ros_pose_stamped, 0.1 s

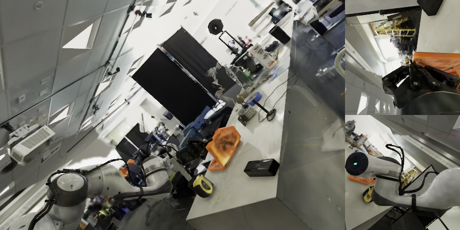R 725 214 146, 60 -78 -20, 2 26 -97, 3. Camera 200 -521 405, 56 83 -6, 53 -41 -74
pose: {position: {x: 0.7250, y: 0.2138, z: 0.1460}, orientation: {x: -0.185, y: 0.753, z: -0.579, w: 0.254}}
gripper: {position: 0.0034}

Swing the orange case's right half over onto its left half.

pose: {position: {x: 0.7312, y: 0.2493, z: 0.1494}, orientation: {x: -0.230, y: 0.655, z: -0.688, w: 0.214}}
gripper: {position: 0.0000}
